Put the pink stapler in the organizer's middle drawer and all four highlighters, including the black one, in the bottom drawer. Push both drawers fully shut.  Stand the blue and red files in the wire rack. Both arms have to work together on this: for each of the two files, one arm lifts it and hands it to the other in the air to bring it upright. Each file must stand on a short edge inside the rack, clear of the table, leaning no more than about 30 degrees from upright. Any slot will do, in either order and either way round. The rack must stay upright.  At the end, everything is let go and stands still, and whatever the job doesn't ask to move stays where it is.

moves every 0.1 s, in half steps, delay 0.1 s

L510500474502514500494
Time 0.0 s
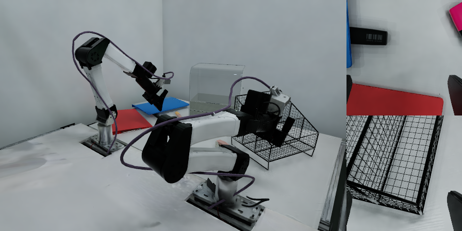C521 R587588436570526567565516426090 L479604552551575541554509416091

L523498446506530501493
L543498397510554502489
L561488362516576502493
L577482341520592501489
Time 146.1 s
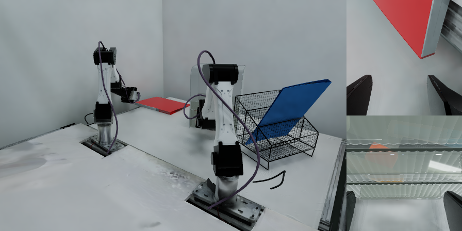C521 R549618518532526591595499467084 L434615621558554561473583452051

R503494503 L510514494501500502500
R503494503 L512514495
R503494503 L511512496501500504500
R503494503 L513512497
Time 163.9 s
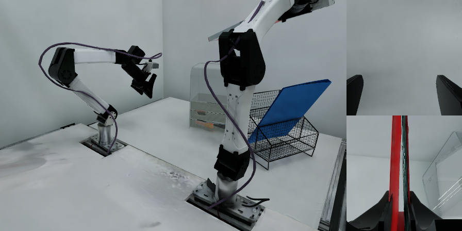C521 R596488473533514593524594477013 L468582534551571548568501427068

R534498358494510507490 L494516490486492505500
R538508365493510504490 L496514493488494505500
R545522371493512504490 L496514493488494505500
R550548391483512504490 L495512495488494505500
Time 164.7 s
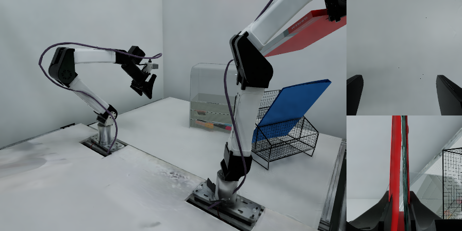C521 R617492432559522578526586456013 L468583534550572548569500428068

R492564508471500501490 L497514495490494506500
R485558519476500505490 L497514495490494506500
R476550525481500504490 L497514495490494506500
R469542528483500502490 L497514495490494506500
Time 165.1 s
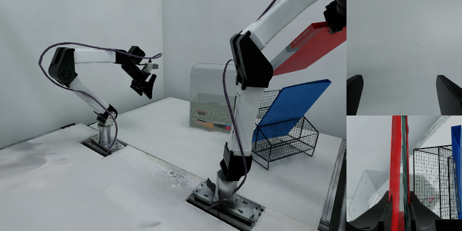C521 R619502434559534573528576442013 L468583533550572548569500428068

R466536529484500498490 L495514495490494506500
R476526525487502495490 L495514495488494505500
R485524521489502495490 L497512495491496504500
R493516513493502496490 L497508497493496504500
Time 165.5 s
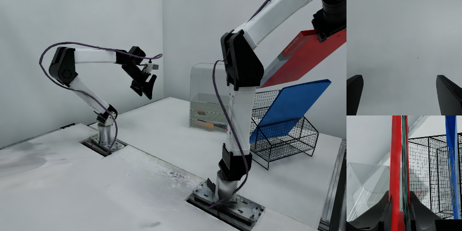C521 R615507437559539571530571437013 L467583533549573547570500428068

R496510507 L497506497493496503500
R497504505 L497506497493496503500
R492502506 L497506497493496503500
R490500508 L497506497493496503500
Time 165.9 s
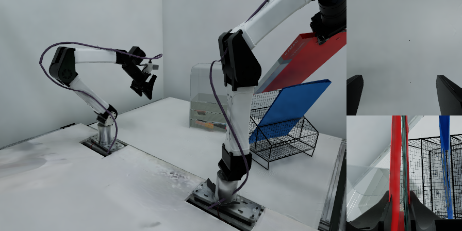C521 R615508438561540569530568434013 L467583533549574547570500428068

R488500509 L497506497493496503500
R488500509 L499506498493498503500
R488500509 L499506498
R488500509 L499504498
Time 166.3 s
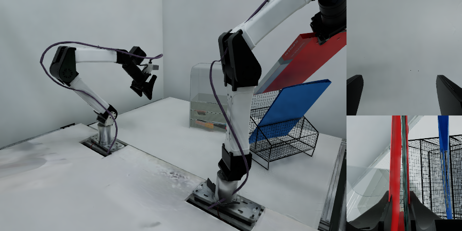C521 R615508437561540568530568433013 L467584533548575546570499429068

R488500509
R488500509
R488500507
R490500506
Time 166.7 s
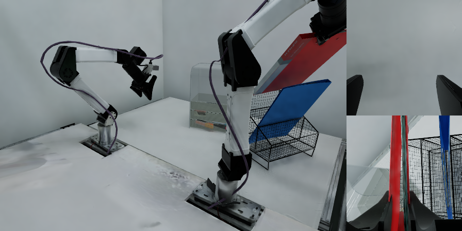C521 R615508438561540569531568433013 L467584533547576545570499429068

R490500506
R490500506
R490498506
R490498506
R490498506
R490498506
R490498506
R490500506
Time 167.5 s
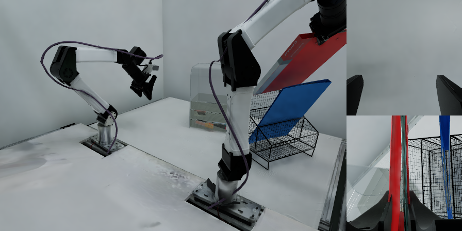C521 R615508438560540569531568434013 L467584533547576546571499429068

R493500504
R497500503
hold
hold
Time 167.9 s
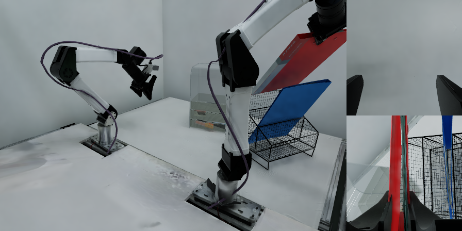C521 R614508438560540569531568434013 L467584533547576545571499429068

hold
R496504499505502503490
R492506498506502501490
R487510495506502499490
R483502494507500496490
R485498494508500494490
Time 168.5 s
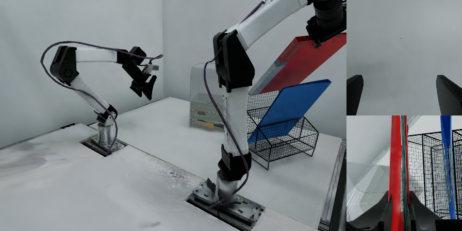C521 R612511438560540569530570434013 L467584533547576545571498429068

R489500495508498494490
R495504495507498496490
R499510496
R499512496
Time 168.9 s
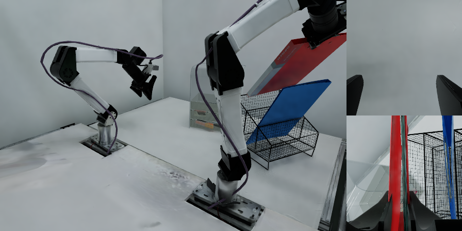C521 R610512437561537570531570436013 L467584533547576545571498429068

R497512497
R496510499
R496510499
R496510501
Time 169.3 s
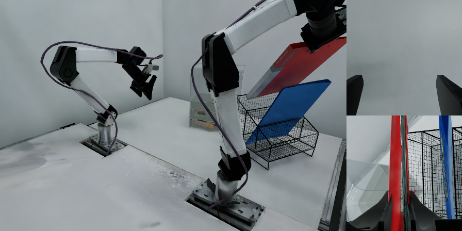C521 R609515437561536570532570436013 L467584533547576545571498429068

R497514503502498499490
R497514503
R499508504
R497508503
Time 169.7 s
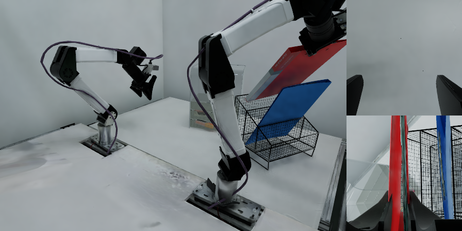C521 R608517437561536570532570436013 L467584533547576545571498429068

R495508503
R493514504
R491514504500500498490
R493514504
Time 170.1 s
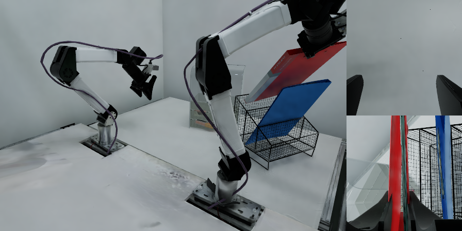C521 R607519437561535571532570437013 L467584533547576545571498429068

R491512502
R494512499
R495512497
R493514496
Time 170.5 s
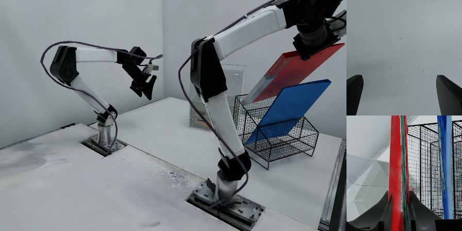C521 R605521438561535571534570437013 L467584533547576545571498429068

R492514498
R496512499
R498512500500500502490
R502516500
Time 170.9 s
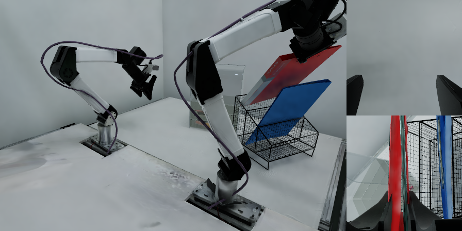C521 R603522438561534571534570437013 L467584533547576545571498429068

R502520500497500503490
R500524502497498505490
R503520505497496505490
R505522505497496505490
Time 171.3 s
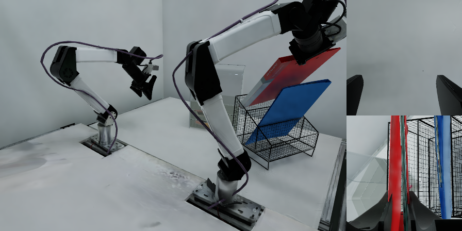C521 R603524438561535571533570437013 L467584533547576545571498429068

R508524508496494507490
R512528511496494507490
R514530511496492509490
R513532513496492509490
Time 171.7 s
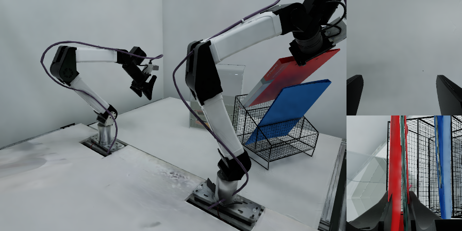C521 R603525439560536572533570437013 L467584533547576545571498429068

R513530513495492511490
R513530513494490509490
R513530513494490509490
R511528513494490509490
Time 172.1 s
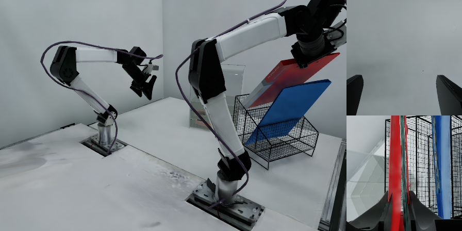C521 R605528440558538572532571437013 L467584533547576545571498429068

R505522512494490507490
R503518515495490505490
R502514517493490504490
R504514519493490504490
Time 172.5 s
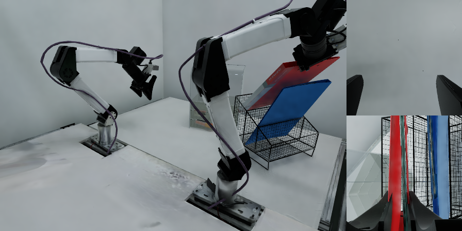C521 R607530442555540573532570437013 L467584533547576545571498429068

R506516520490492506490
R505514515490492506490
R502508517491494504490
R501506515489496502490
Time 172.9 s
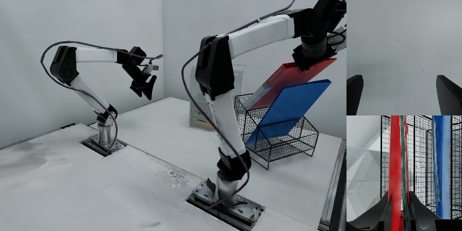C521 R608531445553542574533569436013 L467584533547576545571498429068

R499504514487496501490
R501504515487498503490
R503504515487498503490
R502508509489498504490
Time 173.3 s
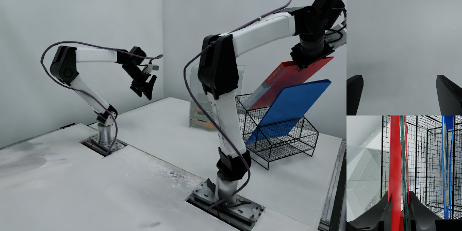C521 R608530447552544573535567435013 L467584533547576545571498429068

R503508507487500503490
R503506507487500503490
R501504513485498501490
R503504513485498501490
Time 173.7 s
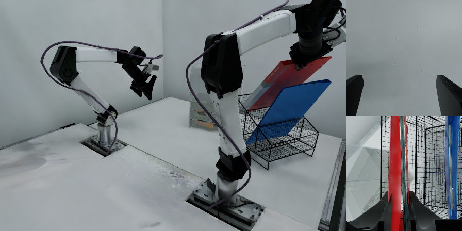C521 R608530450551546572536565433013 L467584533547576545571498429069

R504506511485500501490
R504508507487500501490
R504508507487500501490
R504506507485500501490
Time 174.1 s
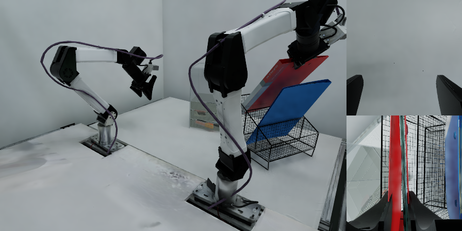C521 R607530453551549571537563431013 L467584533547576545571498429069

R504504511486500499490
R503504513484500498490
R504506511484500498490
R505506505486502499490
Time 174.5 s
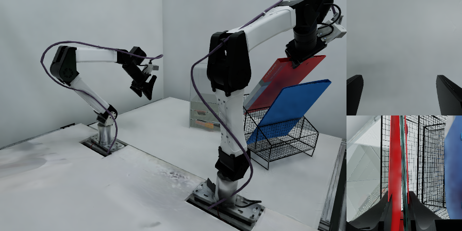C521 R607530456550551570538559429013 L467584533547576545571498429069

R505508505486502499490
R503510505486502497490
R502508509486502497490
R504506511484502496490
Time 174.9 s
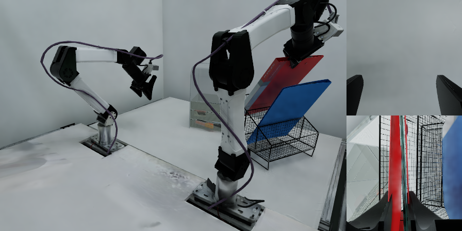C521 R606530458551553568538556427013 L467584533547576545571498429069

R503506513484502496490
R506506508486502497490
R505510505486502497490
R503510505486502497490
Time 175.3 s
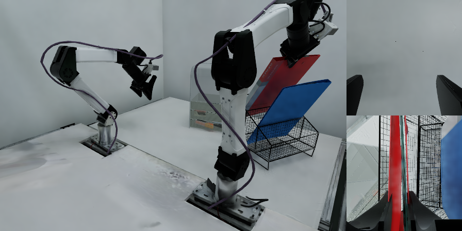C521 R606531460552555566540553425013 L467584533547576545571498429069

R502508509486502497490
R502508511486502497490
R502508509486504497490
R505508505488504497490
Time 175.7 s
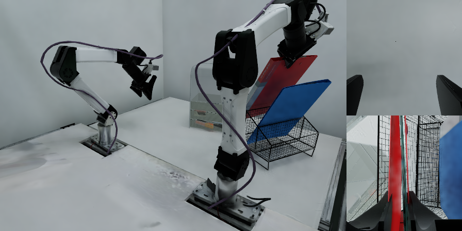C521 R604531463552556564541549423013 L467584533547576545571498429069

R503508505488504497490
R503510505488504497490
R503512507486504497490
R502512509486504497490
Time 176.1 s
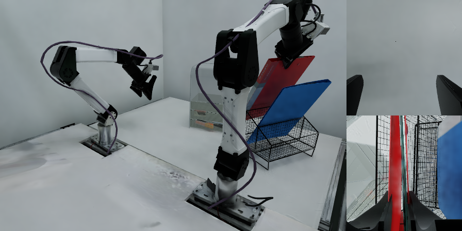C521 R604532464553557562542546422013 L467584533547576545571498429069

R504512509486504497490
R505510505488504497490
R505512503488504497490
R503512503490504498490
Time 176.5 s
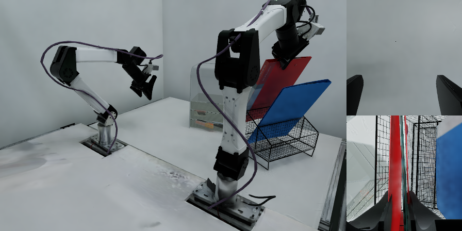C521 R603533467554559561543543421013 L467584533547576545571498429069

R503516507488504497490
R502518509488504497490
R504522509488504499490
R507522506490504500490
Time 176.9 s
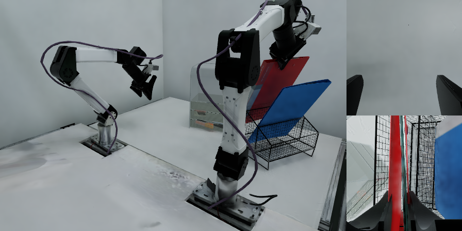C521 R601534468555559559544540420013 L467584533547576545571498429069

R507524506490506500490
R506526508490504500490
R506528510488504499490
R505532512488504499490
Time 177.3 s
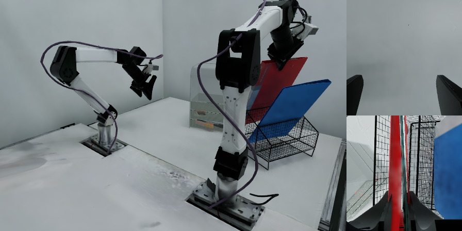C521 R601535469555559558544538419013 L467584533547576545571498429069

R505534512488504499490
R506532508490504500490
R507532506489506502490
R507532506489506502490
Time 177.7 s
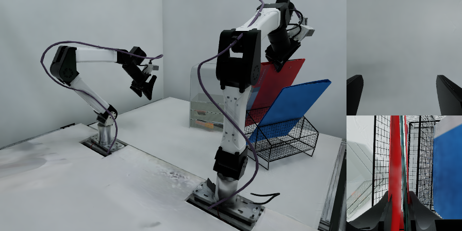C521 R600537471556560557545536418013 L467584533547576545571498429069

R506534508490504500490
R506536510488504499490
R506538510488504499490
R504530507490504500490
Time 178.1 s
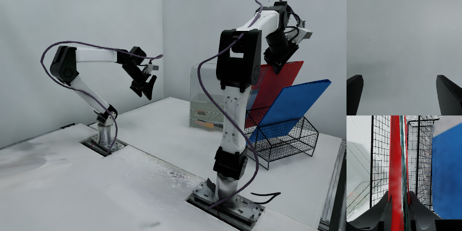C521 R599539472557561556545534417013 L467584533547576545571498429069

R507530506490504500490
R507532506490504500490
R506534508490504500490
R506538508490504500490
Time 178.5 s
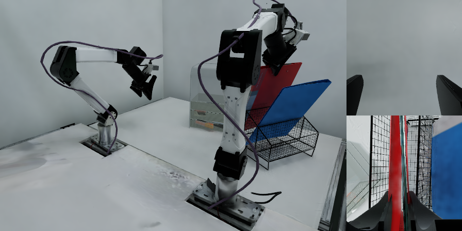C521 R599541474557561555545532417013 L467584533547576545571498429069

R504538507490504500490
R507532506490504500490
R505530503490504500490
R505530503492504500490
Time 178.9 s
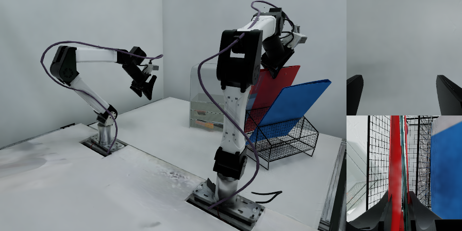C521 R598544475557562554545531416013 L467584533547576545571498429069

R507536504492504500490
R507538504492504500490
R505534503492504500490
R506524501492504498490
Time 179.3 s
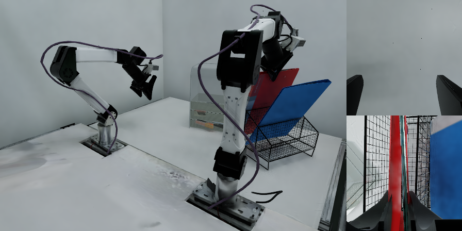C521 R598547476557563553545530416013 L467584533547576545571498429069

R506524499492504498490
R506530499492504498490
R500500500500500500490
R500500500
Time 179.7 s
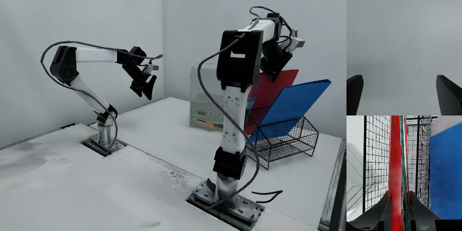C521 R599548476559561553545529416013 L467584533547576545571498429069

hold
hold
R499502496498500501514
R499502496498500500514
R499502494498500501527
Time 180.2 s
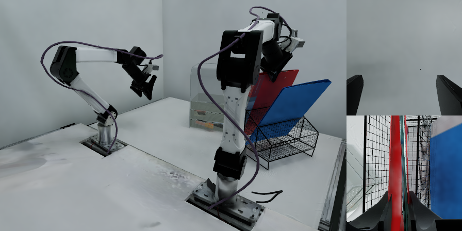C521 R599548476558561553545530416018 L467584533547576545571498429069

R502504490498500500516
R503506488498502500525
R503506486496502499515
R500506484496502499515
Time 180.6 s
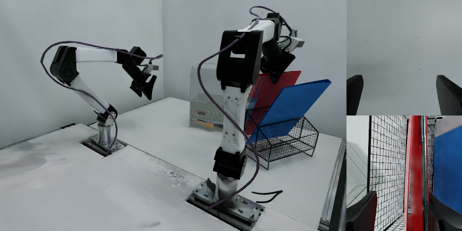C521 R598547477557561555546531417047 L467584533547576545571498429069

R497506479494502501505
R485494466494502501500
R475482451494502501500
R460468435492502500500
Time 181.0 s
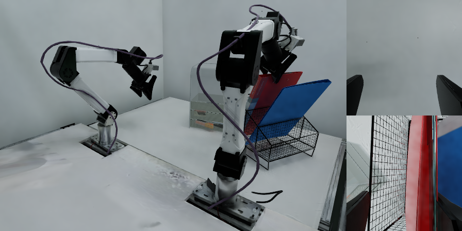C521 R598545476558560556546532417056 L467584533547576545571498429069

R450456423491502502500
R440444416489504504506
R432438412487504503506
R427442411485504503511
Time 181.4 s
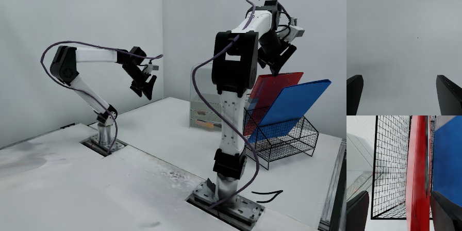C521 R591536469558557558547534419059 L467584533547576545571498429069

R430452405483506504508
R445470413481508504507
R459484422479510503500
R477506439479510503500
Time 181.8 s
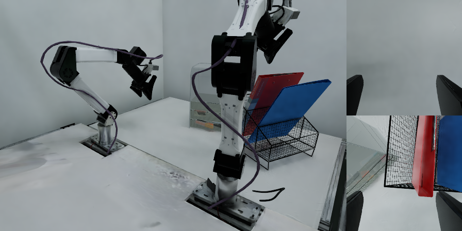C521 R580523460557556561549536421069 L467584533547576545571498429069

R491518453479510503500
R500524463479508503500
R505522470481508502500
R506516477486506499500
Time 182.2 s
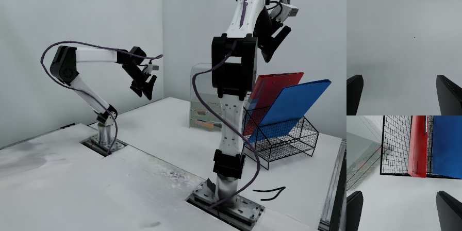C521 R577522456556558558548535419069 L467584533547576545571498429069

R507518479486506499500
R508518481486506499500
R508518481486506499500
R508518481486506499500
R508518481486506499500
R508518481486506499500
R508516483486506499500
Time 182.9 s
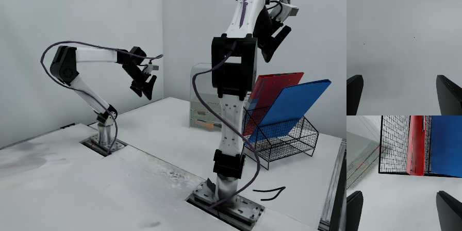C521 R577522455557559557547534418069 L467584533547576545571498429069

R507514487490504500500
R506510493492502500500
R504506499
R502504500
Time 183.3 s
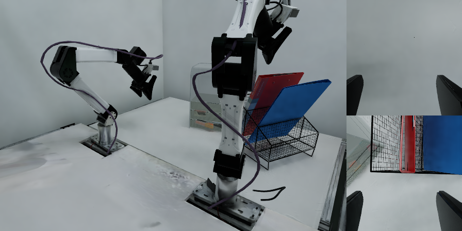C521 R577523453558561554546531417069 L467584533547576545571498429069

R503504503
R504502501
R504502501
hold
hold
R503502503
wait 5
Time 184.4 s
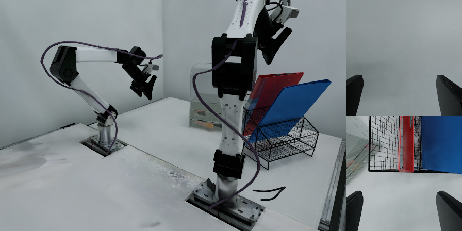C521 R577524453558562553545530416069 L467584533547576545571498429069

hold
hold
R500496498
hold
